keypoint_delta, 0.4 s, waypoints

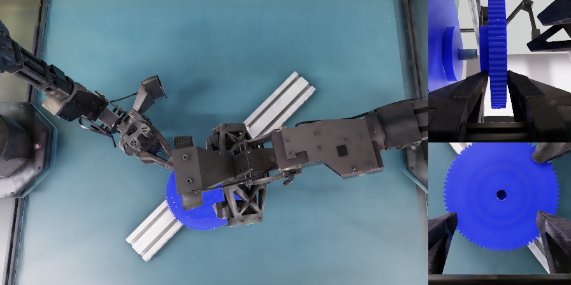R -16 630 79, -45 89 -8, -16 1 99, 69. L -86 684 117, 81 -1 -58, -1 -100 0, 14. Camera 787, -3 97 23, 100 3 0

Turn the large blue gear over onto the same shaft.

R500500500501500496499500504 L499503498500515500499487499
